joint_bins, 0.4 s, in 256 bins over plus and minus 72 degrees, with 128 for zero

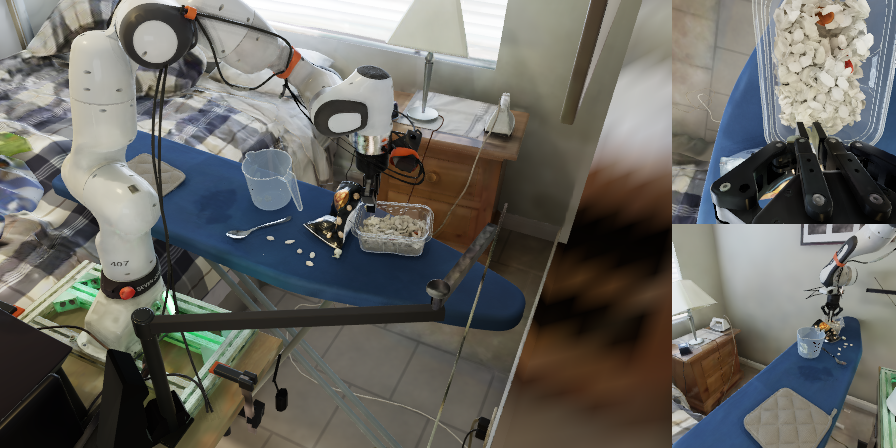R joints -20 10 -26 -125 8 137 -151, 394 -399 82, 3 -2 -100, -98 -18 -3, 12. Camera -690 -792 914, 72 32 -61, 41 -91 0

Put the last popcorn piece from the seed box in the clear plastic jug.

128 128 128 128 129 128 127 0
